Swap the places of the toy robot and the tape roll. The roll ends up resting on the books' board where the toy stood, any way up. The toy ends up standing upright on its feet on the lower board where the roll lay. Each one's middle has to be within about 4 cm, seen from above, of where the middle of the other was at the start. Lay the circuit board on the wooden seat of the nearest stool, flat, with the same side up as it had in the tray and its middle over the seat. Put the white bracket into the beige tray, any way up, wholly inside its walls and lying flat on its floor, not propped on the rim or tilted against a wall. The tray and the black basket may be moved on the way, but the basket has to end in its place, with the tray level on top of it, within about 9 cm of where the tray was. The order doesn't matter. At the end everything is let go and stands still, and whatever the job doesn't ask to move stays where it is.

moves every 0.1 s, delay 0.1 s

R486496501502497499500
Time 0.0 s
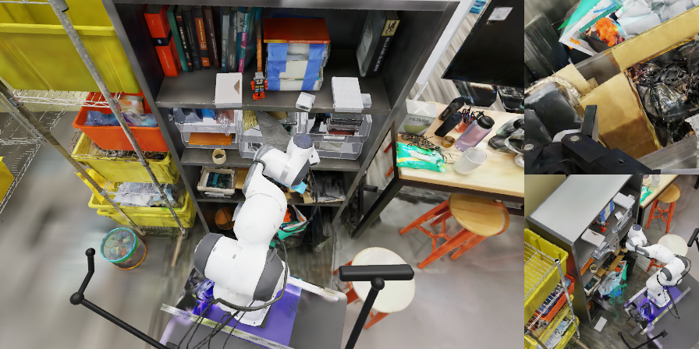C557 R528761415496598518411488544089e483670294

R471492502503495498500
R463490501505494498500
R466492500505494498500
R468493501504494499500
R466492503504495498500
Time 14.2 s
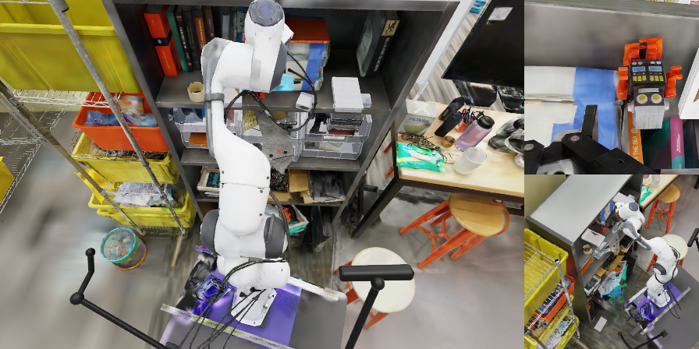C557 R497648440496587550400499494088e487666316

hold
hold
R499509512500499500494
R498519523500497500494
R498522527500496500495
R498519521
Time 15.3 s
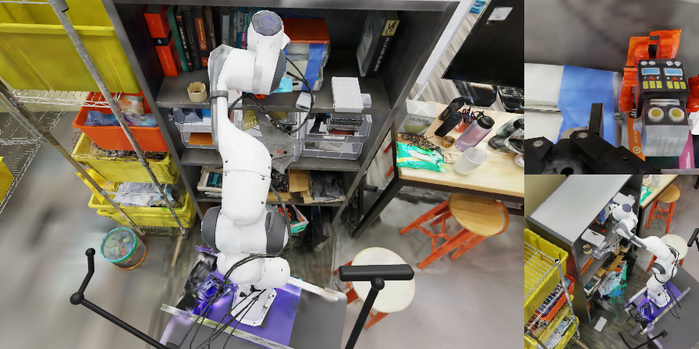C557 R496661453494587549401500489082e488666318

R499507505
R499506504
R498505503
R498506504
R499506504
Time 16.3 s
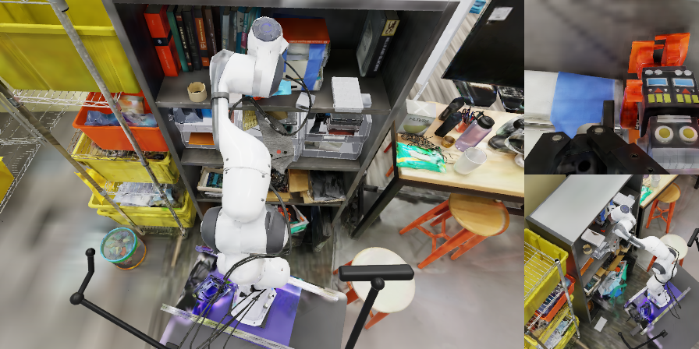C557 R496666456494587549401500489057e487666318

R499500500500500500460
R500500500500500500460
R500500500500500500460
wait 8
R499482485
R498464471
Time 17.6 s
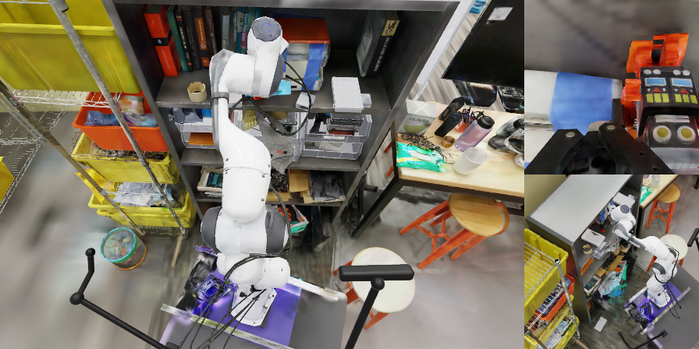C557 R496664455494587550401500489057e487666316

R496471460
R495493463
R496508469
R497502479
R494504478
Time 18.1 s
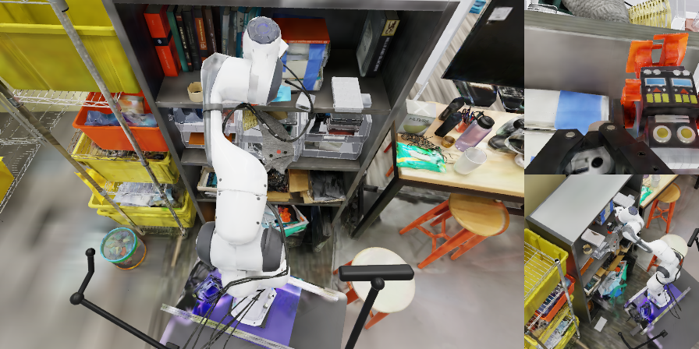C557 R494657436495587550401500489057e485668304

R491512476
R490516468
R493508478
R490516492
R486527500500501500490
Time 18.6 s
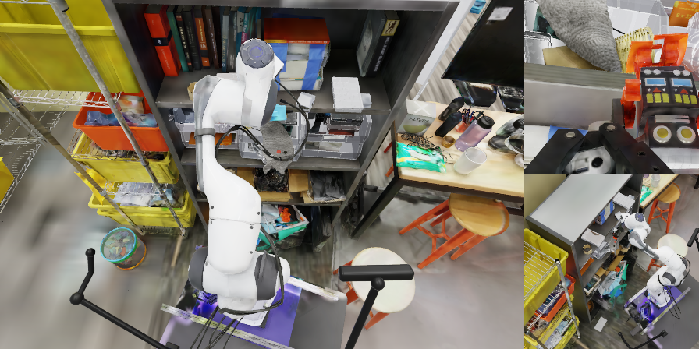C557 R490662426494587549401500489057e482671292

R482534495
R489518493
R491518498
R487525504
R482535504500501500490
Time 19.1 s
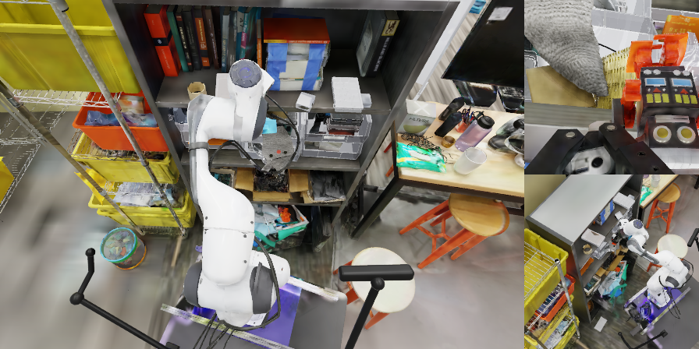C557 R483676425495587549401500490057e480674285

R488521501
R489519500
R487524502
R482534503501501500490
R488521502
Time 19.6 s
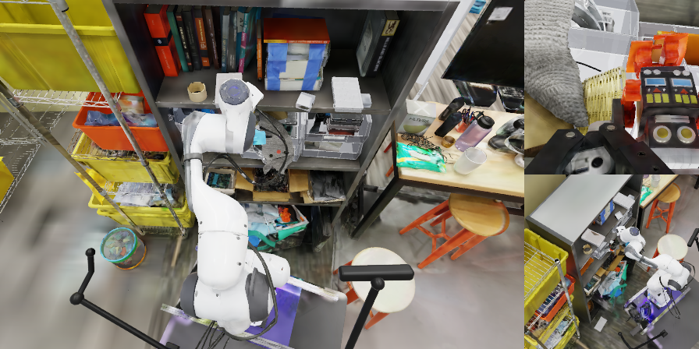C557 R475692426496587549400500491057e478676280

R490519500
R487524501
R483534503500501500490
R489522502
R490519501
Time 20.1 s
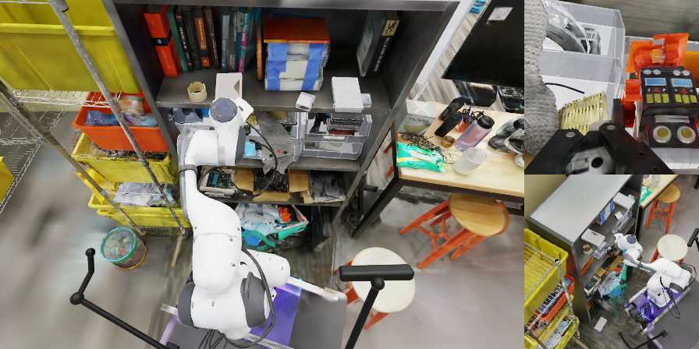C557 R470703426497587549400501492057e476678277

R487524501501501501490
R482534503
R489521502
R490518501
R487524501500501500490
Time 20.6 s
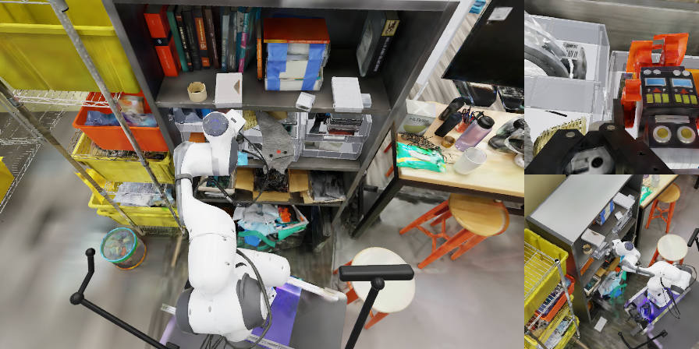C557 R464714427496587550400500493057e475679276

R483535502
R489522503
R490519503
R487524503500501501490
R483534504
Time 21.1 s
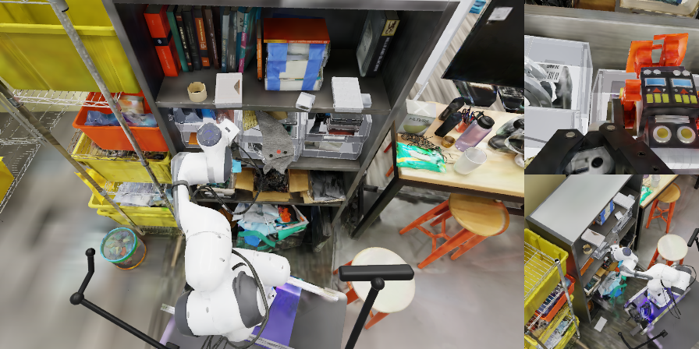C557 R457729427497587550400500494057e474679276

R490522503
R491518508
R489523513
R486533518500501500490
R493520512
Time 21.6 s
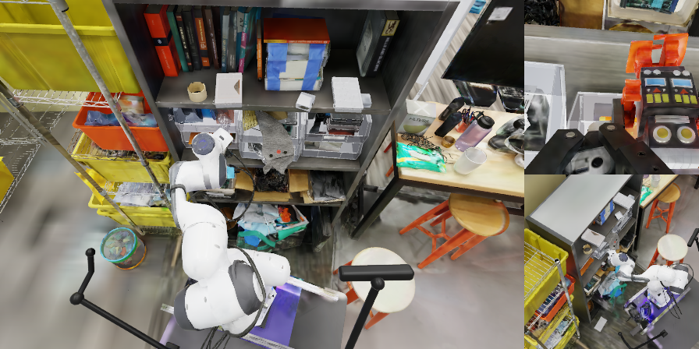C557 R450743432497587550400500495057e473676283

R496513517
R496514524
R495523533
R498514523
R498509519
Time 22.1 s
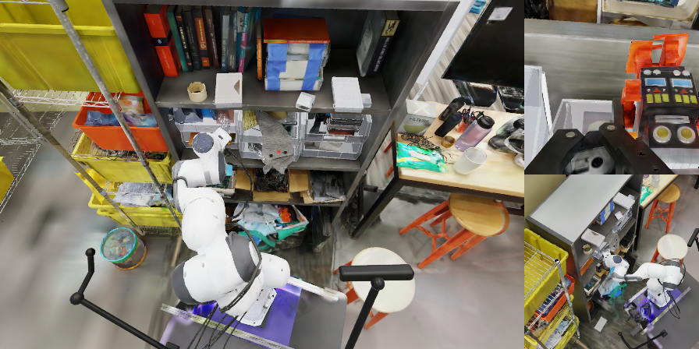C557 R448751443497587550400500495057e472671299

R497509519
R499515525
R500512523
R499505513
R498505508
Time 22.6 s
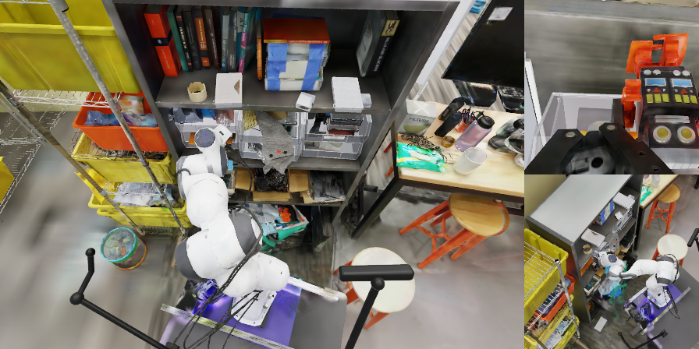C557 R447756451497587550400500495057e472669309

R501507507
R502508508
R501506508
R500505507
R500506506
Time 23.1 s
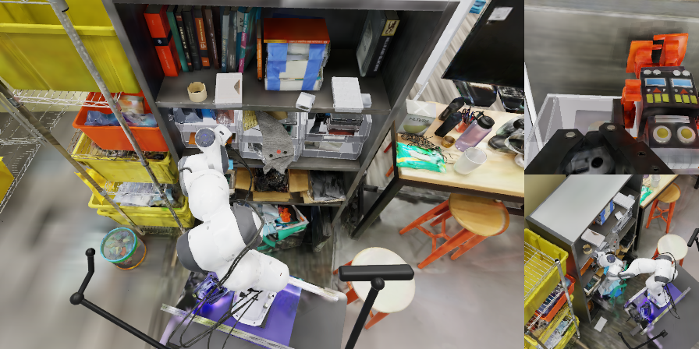C557 R447760454498587550400500495057e473668314

R500506506
R500504505
R500501504
R501500502
hold
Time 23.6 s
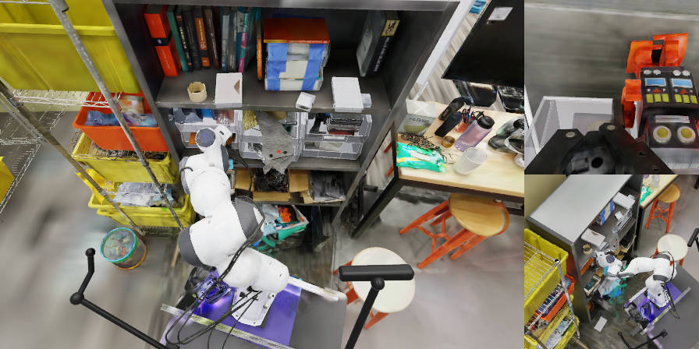C557 R447761455498586550400500495057e473668316

hold
hold
R500500501500501500521
R500500501500500500521
R500500501500500500521
R501500500499500500514
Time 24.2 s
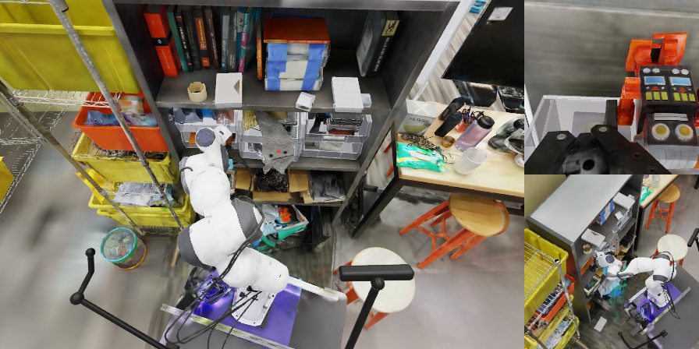C557 R447761456498587550400500496076e472669312

R501495486
R500490471500500500500
R500486461502499500500
R500494461503498500505
R502502465504497501505
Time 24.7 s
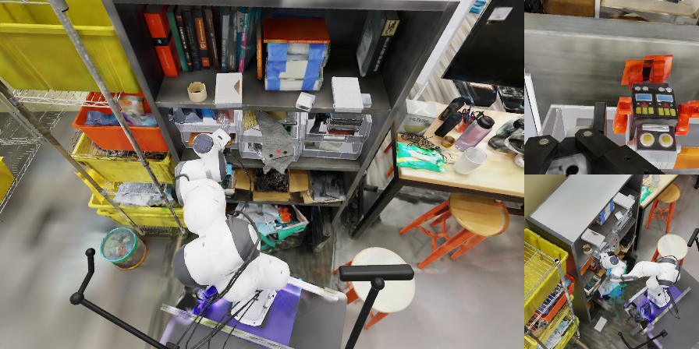C557 R447757443497586552400500494080e471670301

R502504468505497501500
R501502478504498501500
R501502482503499501505
R501503486503498501505
R501503483503498500500
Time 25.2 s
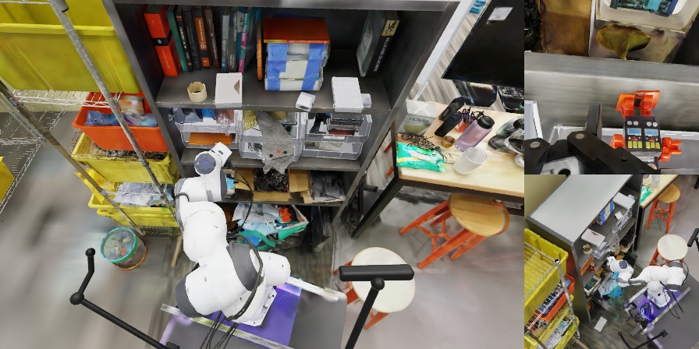C557 R448759431494582557401500490088e474674286

R500502484503498500500
R501501489
R501502492502499501500
R501501492
R500501492
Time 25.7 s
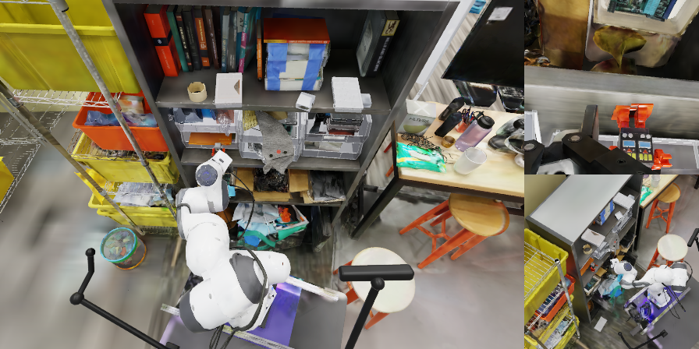C557 R448760426493580560401500488088e477676280

R501501491501499500500
R500501492
R501501495
hold
hold
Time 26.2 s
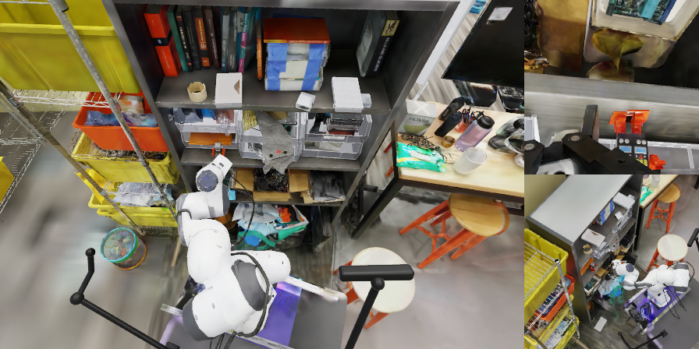C557 R448760424492579560401500487088e479677279

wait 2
R497501500501499501500e503498502
R490502501499496501500e509493510
R480506503497493502500e515486523
R473509507495490502500e519481537
R468516510495487501500e520479549
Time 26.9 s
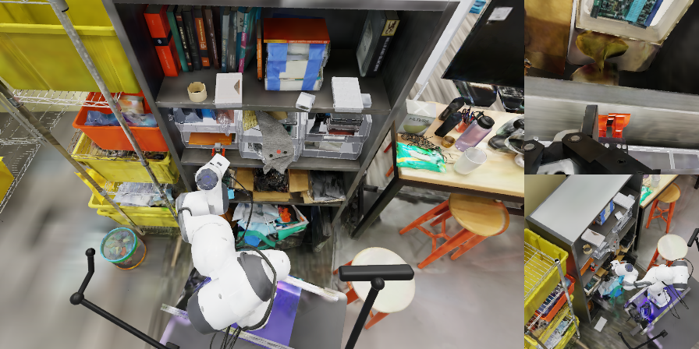C557 R439764425484582555403498475088e483672291

R466524511494486500500e517481559
R465533512494485498500e511485567
R467542513494485496500e501491572
R470552513494485494500e489498574
R475561512495484491500e477506572
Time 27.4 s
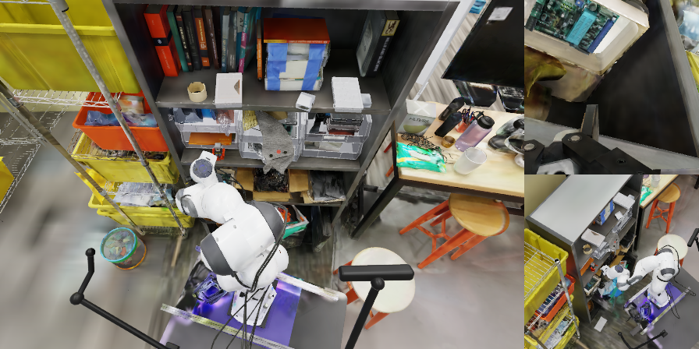C557 R423783430477588541412499452088e483668319

R481566511497483488500e467514565
R489568509499483486500e458520556
R496566508501483484500e453525544
R500560508503482483500e449528532
R504552508503484484500e452529523
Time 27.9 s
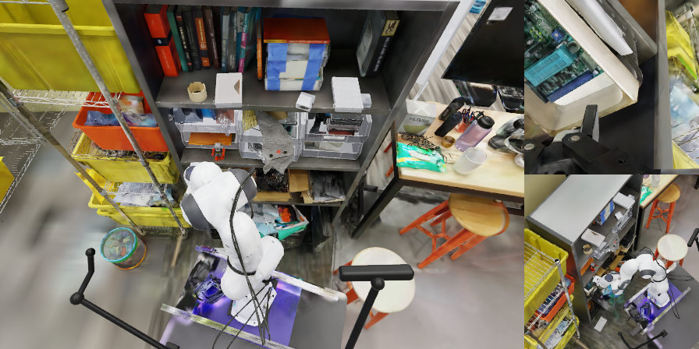C557 R419822433492594533439522424088e463678347

R508542510504485486500e458527514
R506530508504487488500e465523506
R504520506503491491500e474517502
R503509505502495495500e486510500
R501501503501498498500e496503499
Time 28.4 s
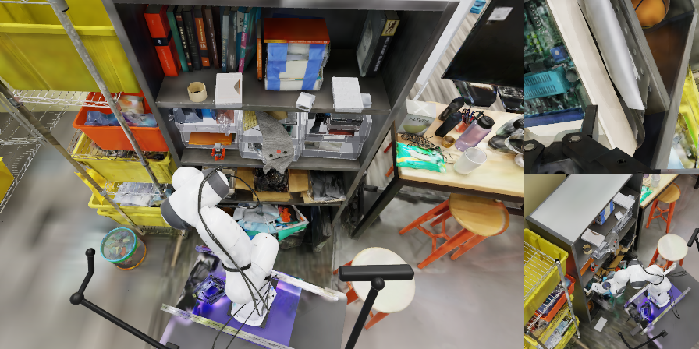C557 R422834436502593537458534416088e448688352

hold
hold
hold
hold
hold
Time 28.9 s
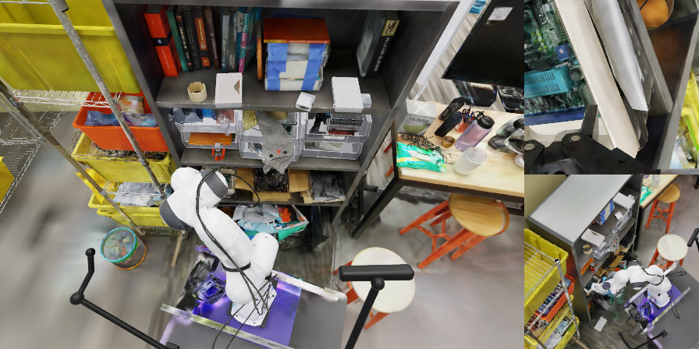C557 R422834436502593537459534416088e447689353

hold
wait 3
R497508512501500501500
R494517525503500502500
R493520527503500502500
R495520518500500502500
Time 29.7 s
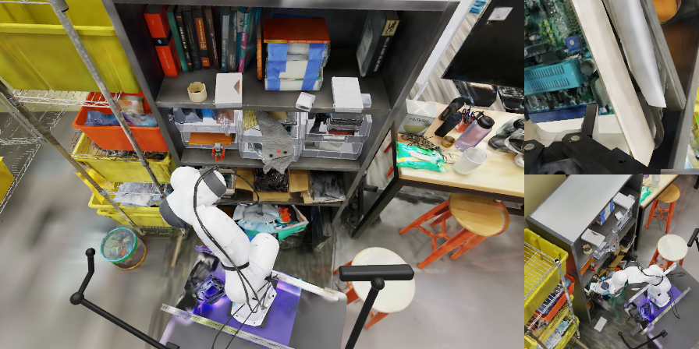C557 R421839444501592540458537417088e446693357

R495515513497500502500
R499514507495500502500
R499515498495499501500
R497509485497499501500
R497503483
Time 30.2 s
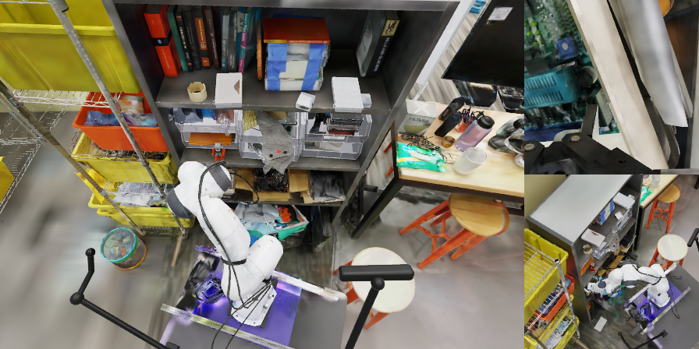C557 R420845445499594534458530415088e447697364

R499500482
R500500483
R500500483
R500500483
R513498495498507503500
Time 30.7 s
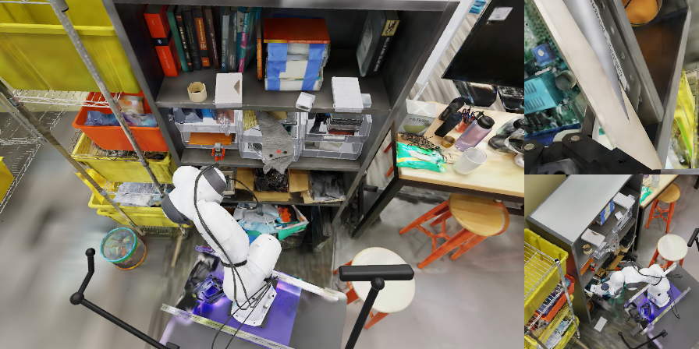C557 R419845436499594534458530415088e446696361

R525496508497513505500
R534495515496513505500
R530497511496512504500
R521499503496510502500
R518499504497508502500
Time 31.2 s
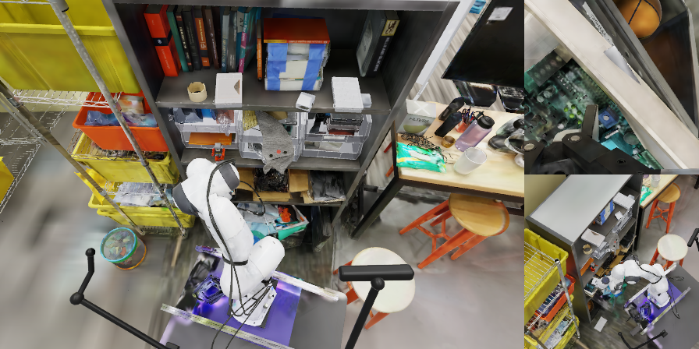C557 R435843441500596529436522426088e457692366

R518499503497507502500
R521500504497507502500
R520499504497507501500
R516499503498507501500
R509499501498504501500
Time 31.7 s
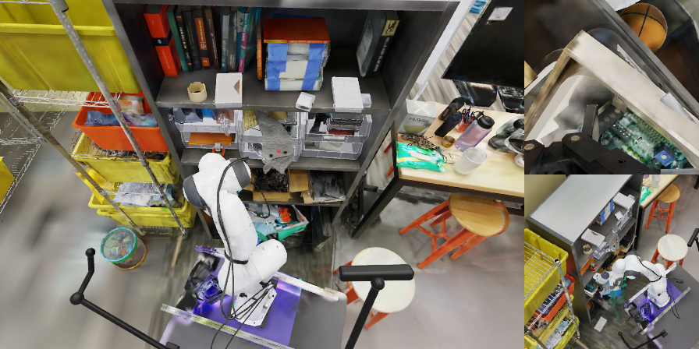C557 R444843443502597525427518434088e463691369

R503505500
R500510500
R499512501
R498508501
R499505501
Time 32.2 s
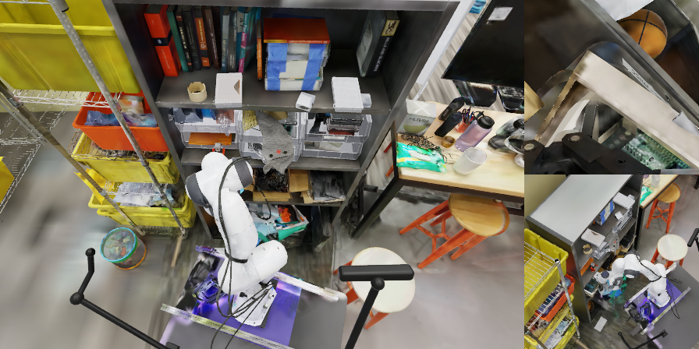C557 R445846442501597523426517434088e464693371

R499505501
R499508501
R499509501
R500507501
R500506501
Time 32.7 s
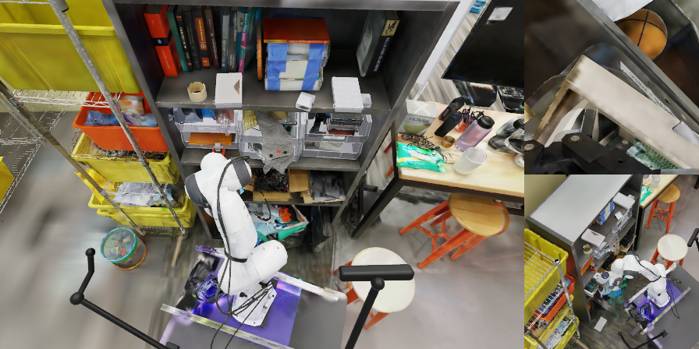C557 R445848442501597524426517435088e463694372

R500505501
R500505501
R500505501
R500505501
R500505501
R500505501
R500505501
R500505501
R500505501
R500505501
R500505501
R500505501
R496502500
R492499500
R487499500
R485500500
R487501501
R488502501
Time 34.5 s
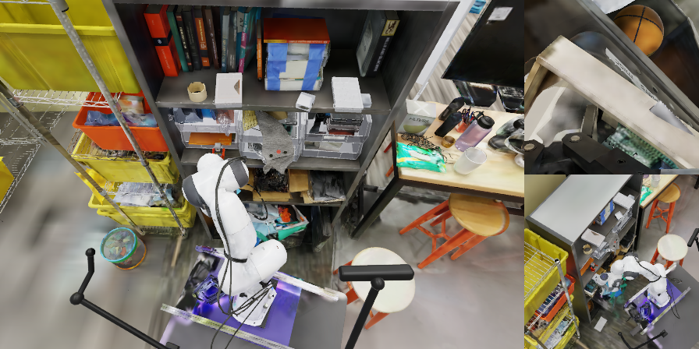C557 R440848443501597524426517435088e460694371

R487502501
R486501500
R486501501
R486502500
R487502501
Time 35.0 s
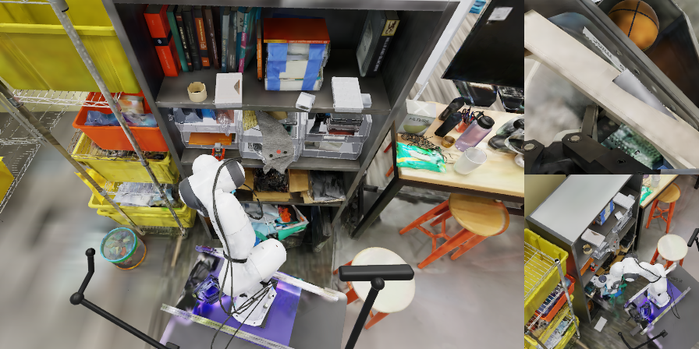C557 R433848443501597524426517435088e457695370

R487502501
R487501501
R486502500
R487502500
R489502501
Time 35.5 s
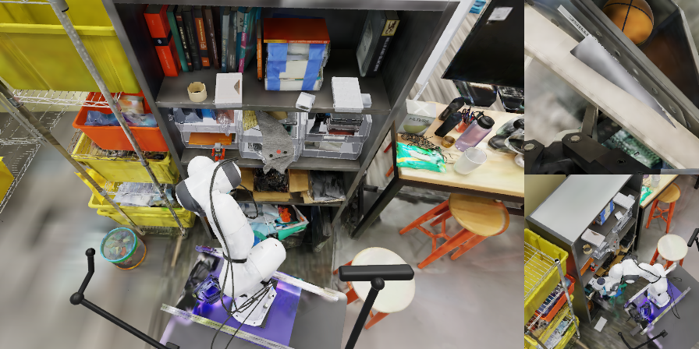C557 R427848443501597524426517435088e455696369

R491502501
R492502501
R492502500
R491501501
R491501501
